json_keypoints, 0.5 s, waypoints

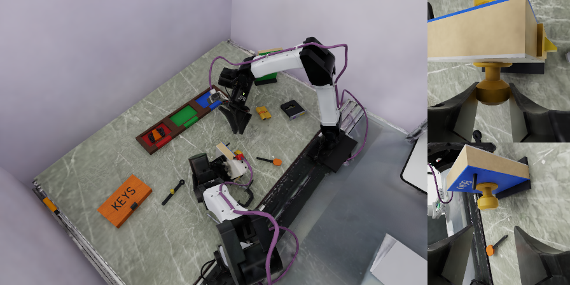R 277 -52 111, -29 86 -43, 58 -20 -79, 57. L 232 103 63, 18 -77 -61, -88 14 -44, 40. Camera -47 446 939, 36 -41 -84, -75 -67 0
{"right": {"points": [311.3, -155.1, 161.8, 254.8, -44.4, 141.0, 299.4, -59.5, 80.6]}, "left": {"points": [209.9, 195.4, 136.8, 205.6, 107.5, 49.9, 258.3, 99.0, 76.3]}}

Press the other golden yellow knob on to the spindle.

{"right": {"points": [311.3, -155.1, 161.8, 254.8, -44.5, 141.0, 299.4, -59.5, 80.7]}, "left": {"points": [210.1, 197.2, 135.9, 199.1, 111.2, 44.9, 265.7, 100.8, 77.4]}}
